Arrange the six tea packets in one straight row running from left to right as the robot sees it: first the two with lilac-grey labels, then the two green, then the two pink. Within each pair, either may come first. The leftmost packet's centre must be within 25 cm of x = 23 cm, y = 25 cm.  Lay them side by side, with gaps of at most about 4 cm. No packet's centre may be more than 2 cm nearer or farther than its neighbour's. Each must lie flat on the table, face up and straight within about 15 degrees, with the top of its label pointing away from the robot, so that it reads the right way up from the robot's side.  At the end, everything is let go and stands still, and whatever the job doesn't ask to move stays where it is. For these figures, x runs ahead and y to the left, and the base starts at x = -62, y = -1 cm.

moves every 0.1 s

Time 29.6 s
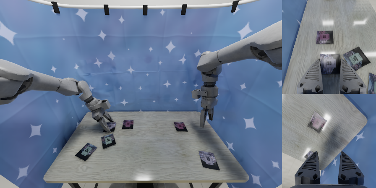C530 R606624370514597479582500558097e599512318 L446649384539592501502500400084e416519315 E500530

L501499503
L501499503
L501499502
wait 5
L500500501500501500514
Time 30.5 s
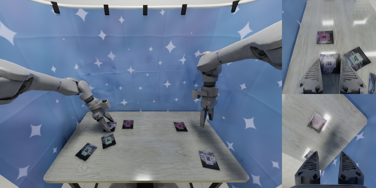C530 R606624370514597479582500558097e599512318 L446649385539592501501501400086e416518315 E500530

L500499501500501500513
L500491500500500500508
L501481499
L519470506500499496500
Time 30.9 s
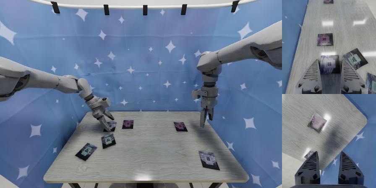C530 R606624370514597479582500558097e599512318 L447645385540592501500501400095e415516314 E500530

L538464511500499491500
L552475514499499488500
L555490514499499488500
L541505507499500492500
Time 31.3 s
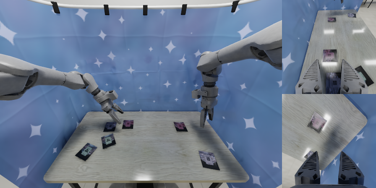C530 R606624370514597479582500558097e599512318 L466634391553585503502502400095e419516316 E500530

L526510502499500495500e507516505
L513506501e501510502
L501507497
L498503499
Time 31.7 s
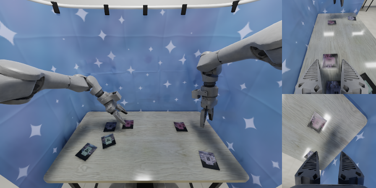C530 R606624370514597479582500558097e599512318 L473636392557582502502501400095e421520318 E500530

L498502500
L498502500
L498502500
hold
hold
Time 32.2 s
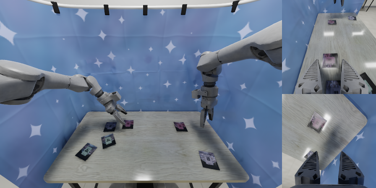C530 R606624370514597479582500558097e599512318 L473637392557582502502501400095e421521318 E500530

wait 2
L503508499
L505517498
L508523499
L512524499
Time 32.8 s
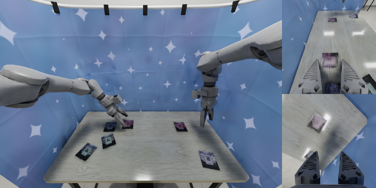C530 R606624370514597479582500558097e599512318 L474643392556582502503501400095e423524319 E500530

L511520499
L508514499
L506508500
L505505500
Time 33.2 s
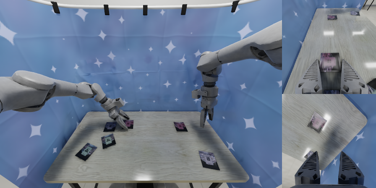C530 R606624370514597479582500558097e599512318 L477649391556583502503500400095e426528320 E500530

L504502501501499500495
L503500501501499500495
L500500500500500500495
L499500500500500500495
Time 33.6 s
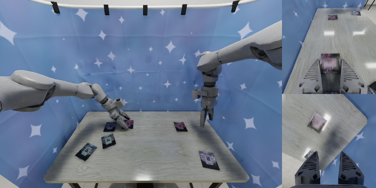C530 R606624370514597479582500558097e599512318 L477649391556583503503501400090e425528320 E500530

L500500500500500500495
L501500500500500499495
L501500501500500500495
L501501501500500500495
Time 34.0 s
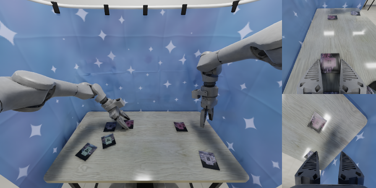C530 R606624370514597479582500558097e599512318 L477649391556582502503501400085e426528320 E500530

L500500501500500500495
L500500501500500500495
L500500501500500500508
L501501500
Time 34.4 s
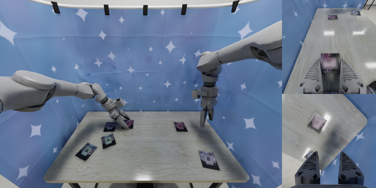C530 R606624370514597479582500558097e599512318 L477649392556583502503501400083e426528320 E500530

hold
hold
L504492499
L507483499
L526475499
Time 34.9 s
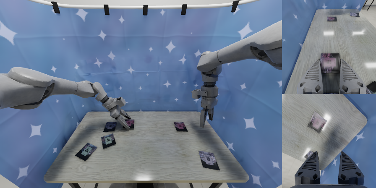C530 R606624370514597479582500558097e599512318 L480645391556583502503501400083e425525320 E500530

L545472499
L560477496
L566483495e515491505
L569490493e520499506
